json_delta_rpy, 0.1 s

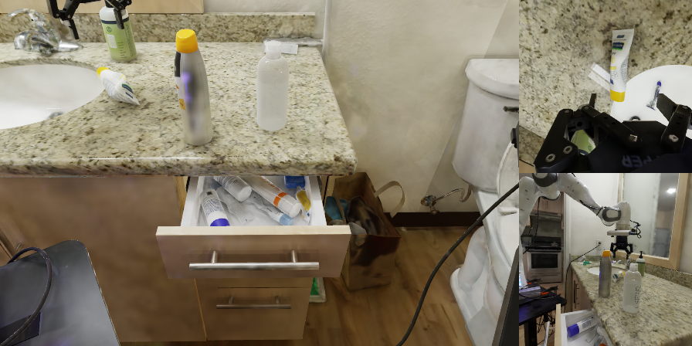R 462 453 127, 0 0 -100, -99 -11 0, 88. Camera 330 -342 386, 42 63 -65, 84 -55 0

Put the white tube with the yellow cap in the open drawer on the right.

{"arm": {"position": {"x": -0.1, "y": 0.1, "z": -5.4}, "rotation": {"roll": -0.5, "pitch": 0.1, "yaw": -0.3}}}
